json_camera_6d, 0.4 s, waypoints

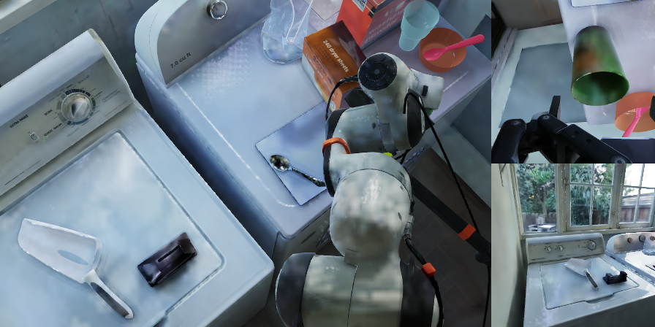R 389 -137 1286, 46 7 89, -47 -83 31, 84. Camera 1295, 0 -34 -94
{"arm": {"position": [0.389, -0.137, 1.286], "rotation": [-0.756, 0.556, 0.345, -0.468, -0.828, 0.310], "gripper": 0.084}}

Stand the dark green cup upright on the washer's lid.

{"arm": {"position": [0.411, -0.140, 1.323], "rotation": [-0.752, 0.552, 0.361, -0.464, -0.832, 0.306], "gripper": 0.084}}
